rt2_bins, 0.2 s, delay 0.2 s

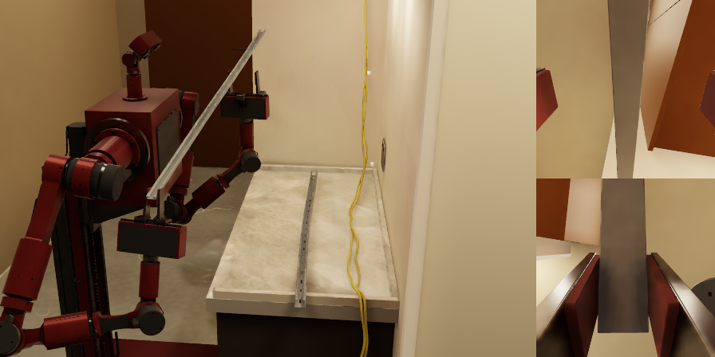R 148 -361 284, 5 28 96, -99 17 0, 23. L 266 328 443, -2 -9 100, 99 -17 0, 84. Camera 559 -1715 829, -10 93 -34, 99 10 0

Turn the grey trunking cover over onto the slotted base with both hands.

0 128 128 128 127 128 128 255 128 128 128 128 128 128 23
